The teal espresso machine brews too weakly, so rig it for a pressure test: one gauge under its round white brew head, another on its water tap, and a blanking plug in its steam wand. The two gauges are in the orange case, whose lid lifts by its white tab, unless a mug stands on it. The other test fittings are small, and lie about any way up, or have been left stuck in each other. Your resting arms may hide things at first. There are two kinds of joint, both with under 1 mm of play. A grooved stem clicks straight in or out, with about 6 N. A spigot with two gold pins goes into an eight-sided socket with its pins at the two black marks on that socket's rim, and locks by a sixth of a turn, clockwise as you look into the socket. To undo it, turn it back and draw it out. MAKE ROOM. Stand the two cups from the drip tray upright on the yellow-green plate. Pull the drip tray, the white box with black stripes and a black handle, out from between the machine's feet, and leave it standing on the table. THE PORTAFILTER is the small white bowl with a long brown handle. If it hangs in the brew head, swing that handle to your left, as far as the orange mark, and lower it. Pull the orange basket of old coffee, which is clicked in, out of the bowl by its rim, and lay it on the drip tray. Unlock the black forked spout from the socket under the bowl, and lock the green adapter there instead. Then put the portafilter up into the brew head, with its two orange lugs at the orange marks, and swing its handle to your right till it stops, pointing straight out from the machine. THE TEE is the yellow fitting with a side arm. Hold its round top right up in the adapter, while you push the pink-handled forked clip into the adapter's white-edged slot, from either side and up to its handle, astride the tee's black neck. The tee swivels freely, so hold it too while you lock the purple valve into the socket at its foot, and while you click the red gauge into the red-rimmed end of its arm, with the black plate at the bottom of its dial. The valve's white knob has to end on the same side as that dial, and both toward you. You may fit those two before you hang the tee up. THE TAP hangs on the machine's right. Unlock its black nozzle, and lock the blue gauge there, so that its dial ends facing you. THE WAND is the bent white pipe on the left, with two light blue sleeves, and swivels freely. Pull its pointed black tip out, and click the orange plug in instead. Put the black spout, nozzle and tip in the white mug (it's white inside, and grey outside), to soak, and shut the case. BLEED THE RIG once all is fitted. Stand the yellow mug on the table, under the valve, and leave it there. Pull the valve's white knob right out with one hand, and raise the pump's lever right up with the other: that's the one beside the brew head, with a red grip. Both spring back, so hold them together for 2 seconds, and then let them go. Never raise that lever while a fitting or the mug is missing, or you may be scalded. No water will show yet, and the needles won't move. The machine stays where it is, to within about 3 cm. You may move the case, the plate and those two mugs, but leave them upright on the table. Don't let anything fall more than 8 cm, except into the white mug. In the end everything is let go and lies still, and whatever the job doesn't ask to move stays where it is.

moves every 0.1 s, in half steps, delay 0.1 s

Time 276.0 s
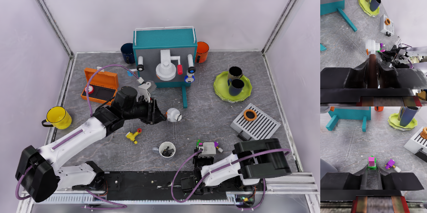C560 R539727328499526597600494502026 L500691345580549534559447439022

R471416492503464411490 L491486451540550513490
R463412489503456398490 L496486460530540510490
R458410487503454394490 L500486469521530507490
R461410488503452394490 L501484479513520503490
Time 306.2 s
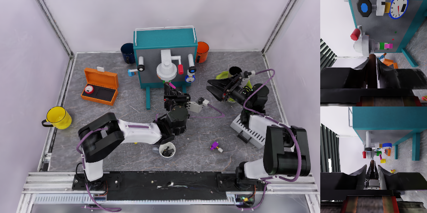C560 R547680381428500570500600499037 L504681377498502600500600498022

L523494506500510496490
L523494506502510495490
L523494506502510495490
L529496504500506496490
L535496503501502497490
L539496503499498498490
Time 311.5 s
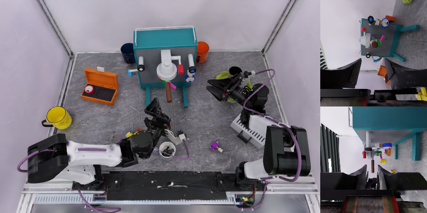C560 R547680381428500570500600499037 L496681353544502590510599492074

L379564554464454455500
L373560555463450449500
L371562555461446444500
L374570556460444442500
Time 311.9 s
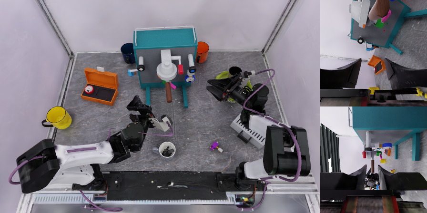C560 R547680381428500570500600499037 L476688362522510597537591482074

L379574558456444439500
L391570559456444435500
L400558564455442428500
L406550567458438425500
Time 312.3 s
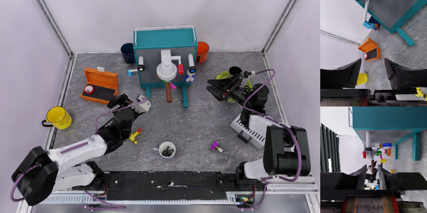C560 R547680381428500570500600499037 L453698371494527596566573483074

L409558568455436424500
L410568565451436424500
L411568563451436424500
L411564560453436423500
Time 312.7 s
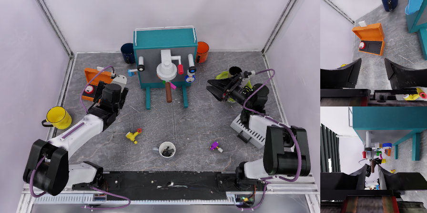C560 R547680381428500570500600499037 L437703381476547585588547499074

L411560560453436425500
L411558560454436427500
L417548557462444437500
L423542552468452445500
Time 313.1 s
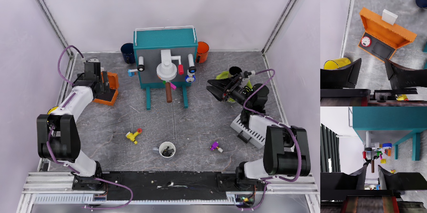C560 R547680381428500570500600499037 L417711394469575559594514531074

L441530543479466462500
L454518543487478475500
L479512529493490486500
L493508517496496491500
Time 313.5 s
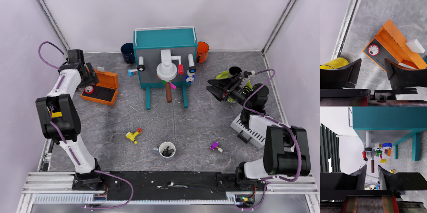C560 R547680381428500570500600499037 L405714402473585546587502549074

L503506510497500495500
L501504511
L498504514
L498502514
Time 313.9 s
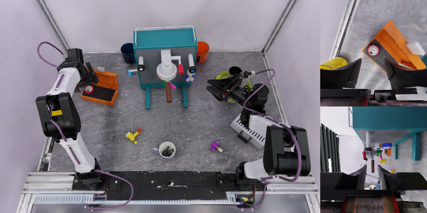C560 R547680381428500570500600499037 L405714402474586544587500550074

L497502513
L497504508
L496504502
hold
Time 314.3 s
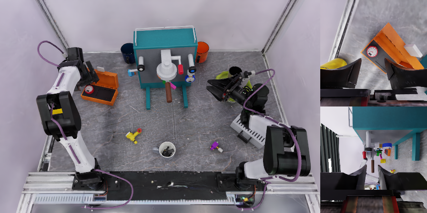C560 R547680381428500570500600499037 L405715404475586545587499549074

hold
hold
hold
hold
L499512507503502501486
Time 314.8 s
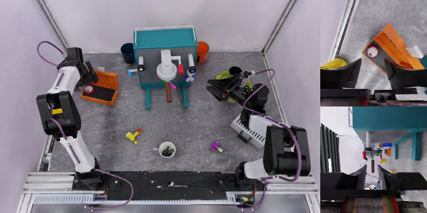C560 R547680381428500570500600499037 L405715404475586544587499550074

L497524513504502500486
L497536513504502500490
L496550511
L496556504
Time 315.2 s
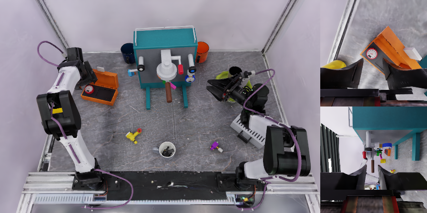C560 R547680381428500570500600499037 L405716405476585546587498549061

L496554504496502500500
L494548505
L493544504
L495530503
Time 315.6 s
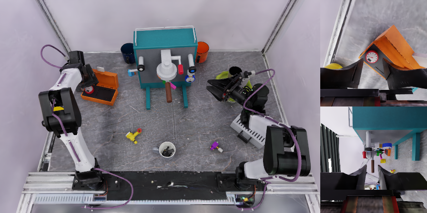C560 R547680381428500570500600499037 L404723406476586545587499549061

L496518502
L499514498
L502516495
L502516495
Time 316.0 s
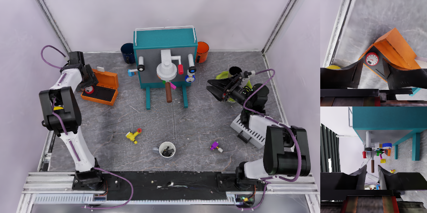C560 R547680381428500570500600499037 L403724407476586545587498549061

L501516493
L501514493
L502512495
L501504497
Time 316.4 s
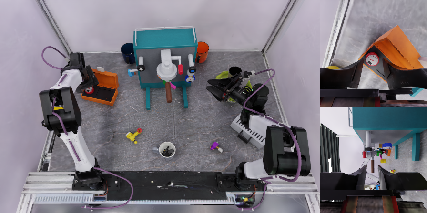C560 R547680381428500570500600499037 L403725407476586545587499549061

hold
hold
L502500499497498499460
L502500499497498499460
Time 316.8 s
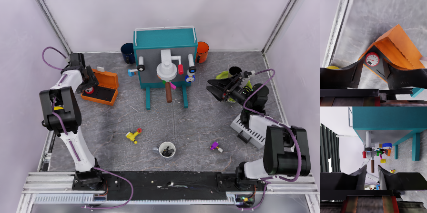C560 R547680381428500570500600499037 L403725407476586545587499549055

L500500500497498499460
L500500500498500501460
L500500500498500501460
L500500500498500501460
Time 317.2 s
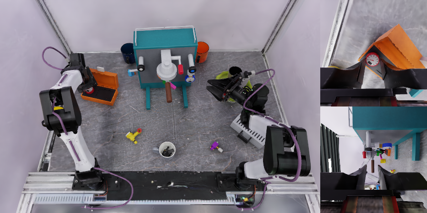C560 R547680381428500570500600499037 L403726407476586545587499549045

hold
hold
hold
hold
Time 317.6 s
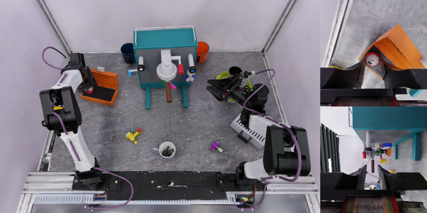C560 R547680381428500570500600499037 L403726407476586545587499549045

hold
R481518485499490494500 L502480490496498500490
R464534469498480487500 L502462481493498499490
R436558449496468482500 L504438485493502499490
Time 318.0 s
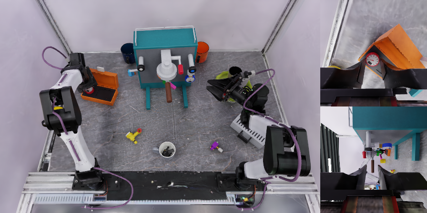C560 R547680381428500570500600500037 L403726406476586544587499549045

R415578428490458480500 L503420487497506499490
R402592417487452478500 L525414479501526502490
R402602412484452477500 L545414469503546505490
R404604416482452478500 L575412445505572506490
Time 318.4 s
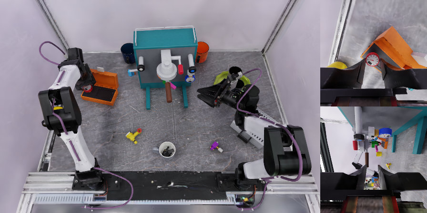C560 R535687372417507555510599502037 L404719405477588541589502546045

R406608415481452476500 L599410421506590508490
R408608414481452476500 L617424399504604507490
R410602413481452476500 L621436393504612507490
R411592417485454479500 L619456389502614508490
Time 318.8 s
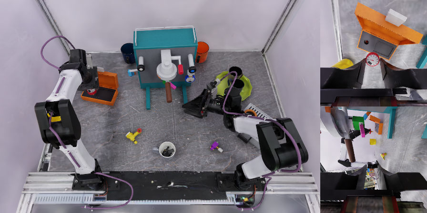C560 R519701361408520534521598499037 L416709393490588546599506509045

R414582422487454479500 L619474385502614508490
R424568433491460482500 L619488385502614508490
R433558442492466484500 L619498385502612508490
R450544458492474488500 L622506390503610505490
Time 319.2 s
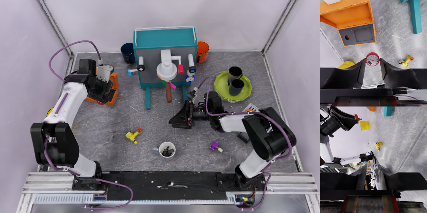C560 R506712349405530510530595500037 L432706376510589544590511457045

R464536469493482490500 L622516394503610505490
R480526483494490492500 L625526402502606504490
R490518489495494494500 L628532407502604504490
R496512493496496496500 L623536419501594502490
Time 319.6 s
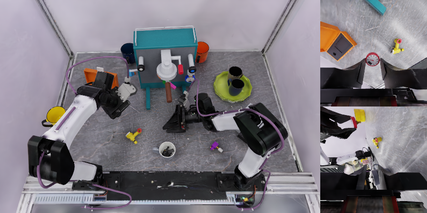C560 R500716345405533501533594502037 L450709361526591532555514418045

R497512495496498496500 L616536428500586500490
R496512493494498496500 L597532445501570497490
R496512493493498495500 L586532457499560498490
R497512495494498496500 L566532467496544497490
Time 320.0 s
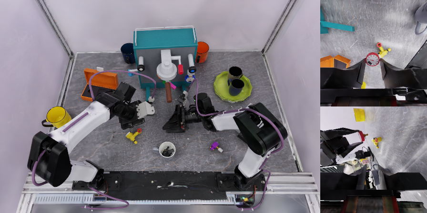C560 R500716345406533501533594502037 L465713351533592520519514403045

R498508496 L555528472496534497490
R501504497 L538514481499522494490
L526506489500514491490
L517500494502508490490
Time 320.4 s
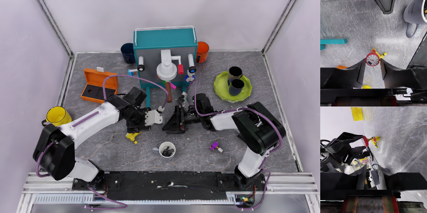C560 R500717344406535499535594500037 L472718347532594511500511401045

L515500495502506490490
L514500493500506491490
L514500493500506491490
L512500492500504491490
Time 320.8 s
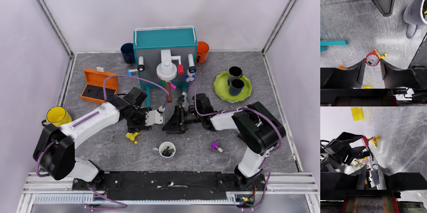C560 R500718344406535499535594500037 L473718348533594511499512401045

L507500492499504494490
L504496494
L504492498
L502492499
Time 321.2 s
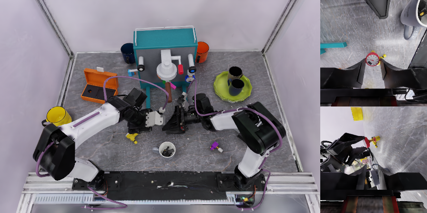C560 R500718344406535499535594500037 L474719347536593509497511401045

L500494500
hold
hold
hold
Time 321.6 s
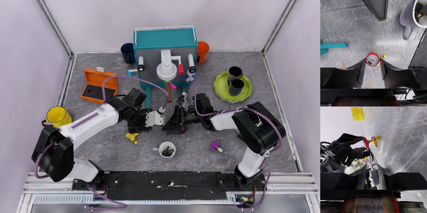C560 R500718344406535499535594500037 L475718347537592510497512401045

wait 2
L498500496497500499490
hold
L501500497
L499506498
L497512499
L496514500
L497512499
L498508501
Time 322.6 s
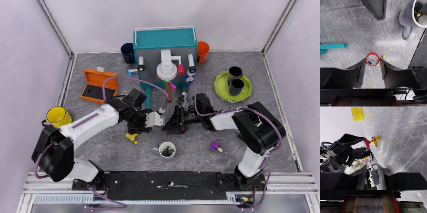C560 R500718344406535499535594500037 L475719346537592509497511401045

L501504502
L501504502
L501504502
L500504500
L500504500
